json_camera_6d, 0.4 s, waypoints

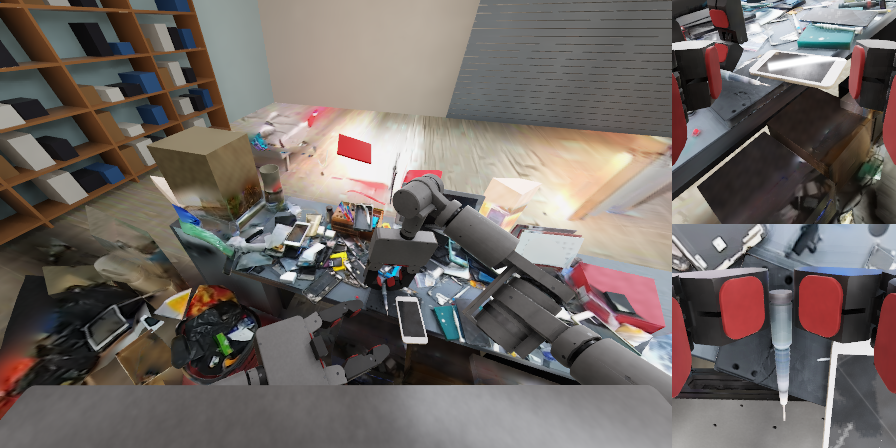R 172 231 840, -9 70 71, 100 9 4, 2. L 88 286 624, 82 -7 57, 43 74 -52, 106. Base. Camera 756, 0 -75 -66
{"right": {"position": [0.172, 0.231, 0.840], "rotation": [0.037, -0.707, 0.706, 0.996, 0.088, 0.036], "gripper": 0.002}, "left": {"position": [0.088, 0.286, 0.624], "rotation": [0.385, -0.672, -0.633, 0.426, 0.738, -0.523], "gripper": 0.106}, "base": [0.000, 0.000, 0.000]}

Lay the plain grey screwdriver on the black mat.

{"right": {"position": [0.171, 0.234, 0.843], "rotation": [0.035, -0.707, 0.706, 0.996, 0.087, 0.037], "gripper": 0.000}, "left": {"position": [0.088, 0.286, 0.624], "rotation": [0.387, -0.671, -0.632, 0.427, 0.738, -0.522], "gripper": 0.106}, "base": [0.000, 0.000, 0.000]}
